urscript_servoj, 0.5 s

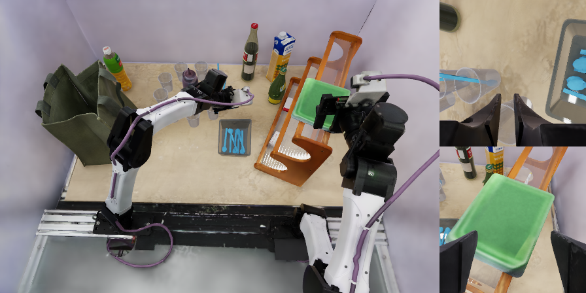R joints -15 43 68 -38 -13 -8, 254 -336 369, 97 -3 -24, 0 -100 9, 90. L joints -37 123 100 -20 9 48, 456 -48 109, 46 -56 -69, -88 -16 -46, 15. Camera -144 -34 890, 46 1 -89, 2 -100 0
servoj([-0.2545, 0.7496, 1.1881, -0.6675, -0.2204, -0.1432]) # right
rq_move(0) # right
servoj([-0.6495, 2.1532, 1.7404, -0.3454, 0.1569, 0.8344]) # left
rq_move(212) # left

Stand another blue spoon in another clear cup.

servoj([-0.7494, 2.1440, 1.8342, -0.6533, 0.1583, 1.1908]) # left
rq_move(214) # left
